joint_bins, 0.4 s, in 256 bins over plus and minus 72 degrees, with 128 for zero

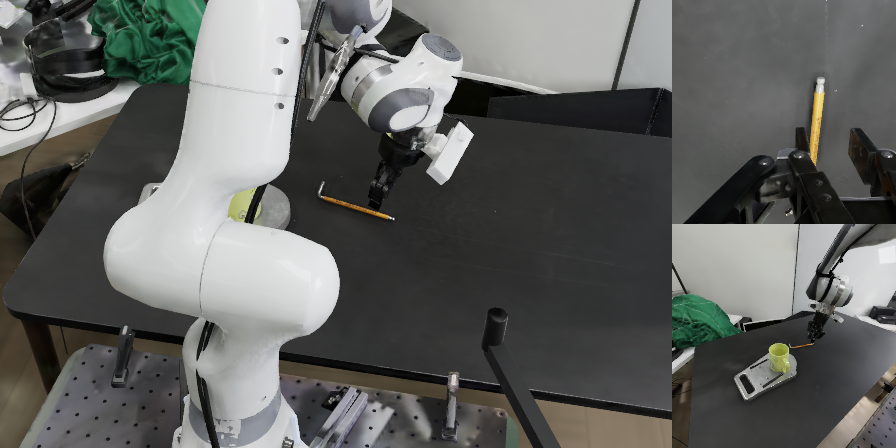R joints -6 32 -8 -120 38 147 -122, 555 -102 49, 6 25 -97, -97 24 0, 34. Camera -598 -236 1045, 72 13 -68, 18 -98 0

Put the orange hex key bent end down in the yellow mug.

128 128 128 128 128 128 128 98
